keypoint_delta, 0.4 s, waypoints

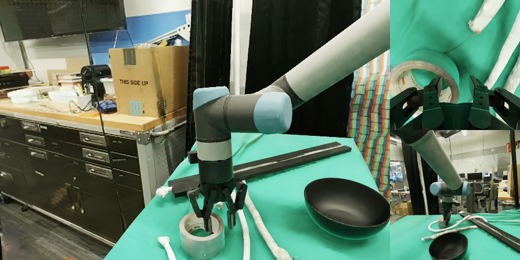R 38 380 488, 4 99 -16, 97 0 24, 42. Camera 410, -1 31 95, 100 5 0

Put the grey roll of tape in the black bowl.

R500500500540499510462499490
